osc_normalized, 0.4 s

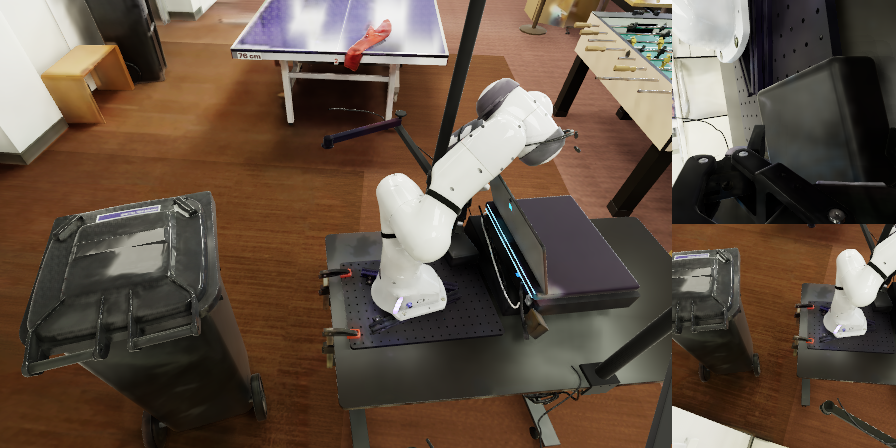R 196 -250 62, -81 29 -50, 47 -16 -86, 88. Camera -615 241 1030, 68 -7 -73, -10 -100 0

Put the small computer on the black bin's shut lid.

[-0.014, 0.004, 0.002, 0.006, 0.001, 0.002, -1.00]
